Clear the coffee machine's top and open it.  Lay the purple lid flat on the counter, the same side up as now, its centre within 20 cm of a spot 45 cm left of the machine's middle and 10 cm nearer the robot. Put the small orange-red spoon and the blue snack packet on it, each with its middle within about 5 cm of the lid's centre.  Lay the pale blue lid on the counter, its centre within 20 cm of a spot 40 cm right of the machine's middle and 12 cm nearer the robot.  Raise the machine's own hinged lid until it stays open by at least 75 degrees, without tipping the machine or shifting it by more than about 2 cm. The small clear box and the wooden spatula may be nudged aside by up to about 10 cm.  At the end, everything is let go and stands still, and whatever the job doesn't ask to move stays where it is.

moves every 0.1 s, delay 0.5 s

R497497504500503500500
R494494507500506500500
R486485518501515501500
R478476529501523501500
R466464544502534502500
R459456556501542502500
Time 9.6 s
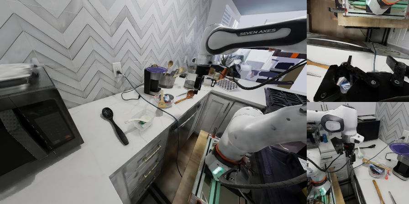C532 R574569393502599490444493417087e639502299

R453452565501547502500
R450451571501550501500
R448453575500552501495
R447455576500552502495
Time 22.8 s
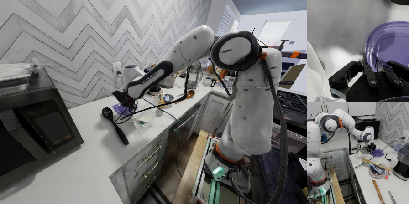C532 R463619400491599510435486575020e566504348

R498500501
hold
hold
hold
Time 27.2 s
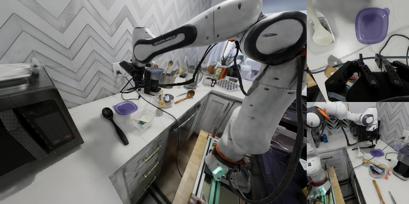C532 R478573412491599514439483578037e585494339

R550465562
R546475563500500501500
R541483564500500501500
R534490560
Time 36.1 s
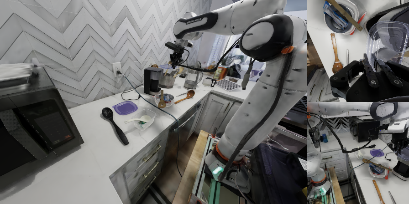C532 R545547469489597519442478578015e597493344

R520570542500494502490
R518572545500494502490
R518571547500495502490
R520571548500495501490
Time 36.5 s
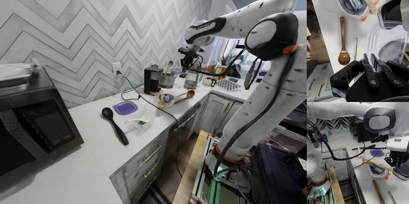C532 R572557472488598516436480574015e602492343

R520568549500495501490
R519565551500495501490
R516558552501496502490
R512552552501496502490
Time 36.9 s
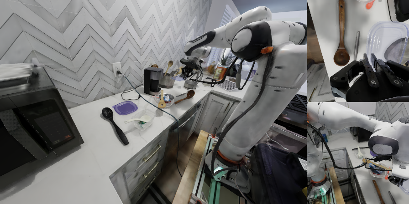C532 R579578481487598515433480571015e598495353

R507543547501497502490
R504536543501497502490
R500529535501497502490
R498525528501498503490
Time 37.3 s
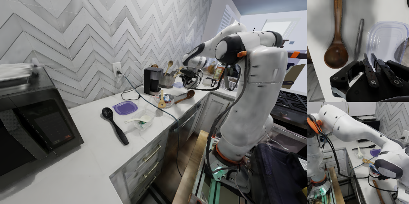C532 R586599491487598514431481570015e593502366

R496520522501498503490
R496516517501498504490
R496510515501498504490
R497506514501498504490
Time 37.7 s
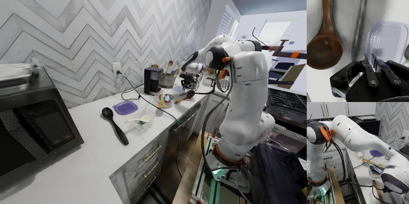C532 R590612500488598514430482569015e591510377

R497503513501498503490
R497502513501498503490
R496502512501498503514
R496503512501498503513
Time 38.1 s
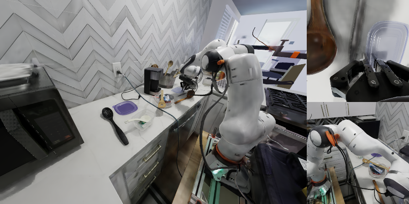C532 R590618503488598513429482569015e590514381

R497503510500499503513
R499503507500499502507
R500502503
hold
